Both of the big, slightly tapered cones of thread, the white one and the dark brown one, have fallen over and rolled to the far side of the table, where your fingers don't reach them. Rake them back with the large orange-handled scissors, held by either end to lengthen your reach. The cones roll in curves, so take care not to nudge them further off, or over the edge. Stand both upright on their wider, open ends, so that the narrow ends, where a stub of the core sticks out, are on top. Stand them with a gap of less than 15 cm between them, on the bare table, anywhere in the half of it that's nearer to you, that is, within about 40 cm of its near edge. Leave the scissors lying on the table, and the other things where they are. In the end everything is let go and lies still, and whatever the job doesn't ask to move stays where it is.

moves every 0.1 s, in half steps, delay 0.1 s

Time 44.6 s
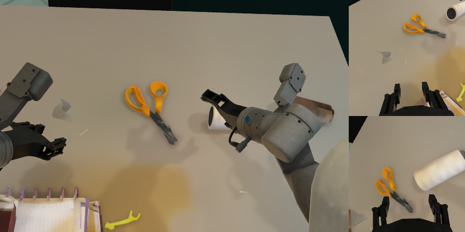C554 R546691388473571564568562460072e593666273 L469679358536569562586500450041e423603246

R534498505482526521500e510498512
R536504506482526521500
R534508505484524522500
R530514501482524523500e511500508
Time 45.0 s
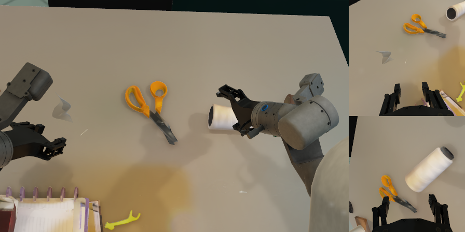C554 R552692389472575560548565442072e594666275 L469679358536569562586500450041e423603246

R528516501480524523500e518500511
R536518504481524519500
R532516503482526521500
R528516501482526523500e517500509
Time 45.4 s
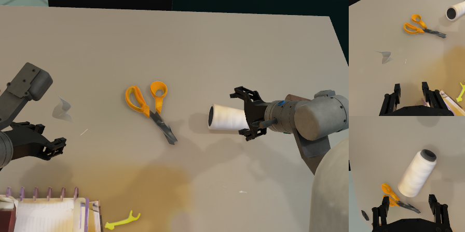C554 R558695389470578555526563426072e595666276 L469679358536569562586500450041e423603246

R514510498490514515500e535502512
R524510502491512507500
R516510501488514512500
R518510501488514514500e525500510
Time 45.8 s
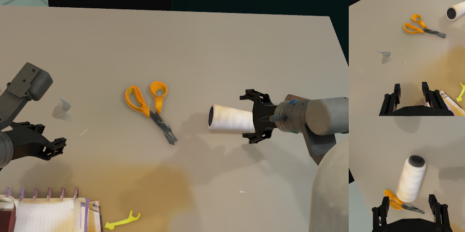C554 R562697389468579552510558419072e599666278 L469679358536569562586500450041e423603246

R508504499492508509500e537500510
R516506503495508503500
R510506502495508507500
R514508500492510511500e529498507
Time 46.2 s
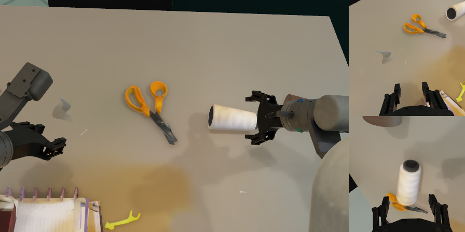C554 R564699389466579550502554416072e603666279 L469679358536569562586500450041e423603246

R512508500490512511500e537498510
R518506503493508503500
R504502501
hold
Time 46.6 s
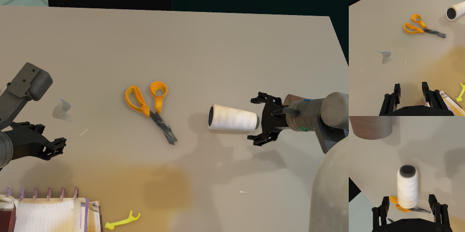C554 R566699389464580548494550414072e607665281 L469679358536569562586500450041e423603246

Re510500500
Re510500500
hold
hold
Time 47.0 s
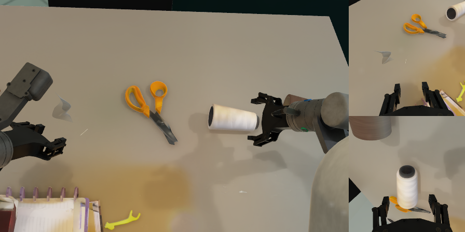C554 R566700389464580548494550413072e607665282 L469679358536569562586500450041e423603246

hold
R489510506492500501500
R480522513484500501500
R474528520477500502500e506470564
R478534523473498502500e512460575
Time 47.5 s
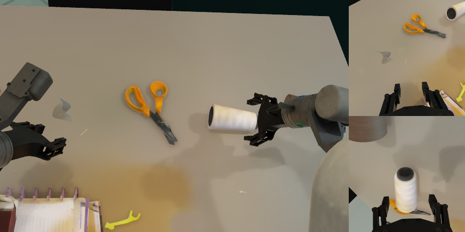C554 R562704390463584540493540409072e606662288 L469679358536569562586500450041e423603246

R494534525474498498500
R491530521476498500500
R487520516484498501500
R490512513488500500500e512468540
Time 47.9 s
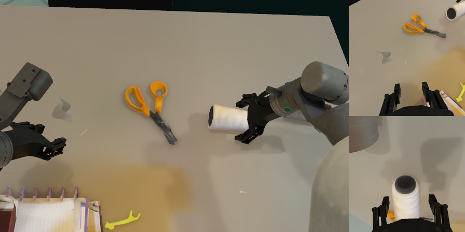C554 R560710394463589525495525403072e606655299 L469679358536569562586500450041e423603246

R495504505494500501467e519480523
R511502506499500496467
R506502501500500498478
R502502500500500500491
